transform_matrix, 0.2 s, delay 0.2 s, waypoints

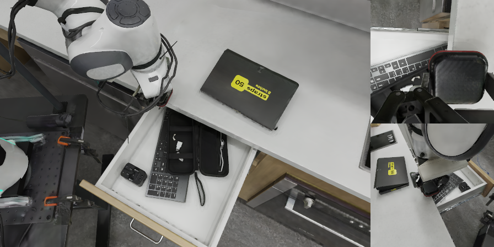R 497 162 50, 4 18 -98, 47 86 17, 69. Camera 557 -244 658, 2 44 -90, 100 -6 -1
matrix: -0.880 0.473 0.044 0.497 0.473 0.863 0.175 0.162 0.045 0.175 -0.984 0.050; gripper: 0.069

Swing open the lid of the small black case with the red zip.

matrix: -0.862 0.499 0.090 0.470 0.507 0.848 0.152 0.124 -0.001 0.177 -0.984 0.030; gripper: 0.030
